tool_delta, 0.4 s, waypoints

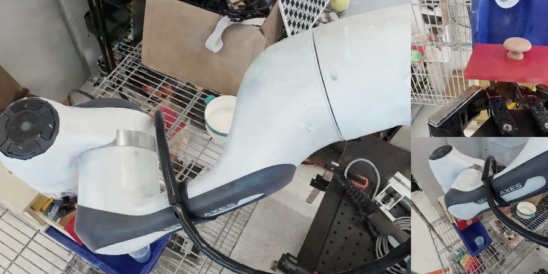R -234 645 283, -14 97 21, -49 12 -86, 22. Camera 847, 0 84 54, 100 0 0

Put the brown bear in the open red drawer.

R484502520500497502478
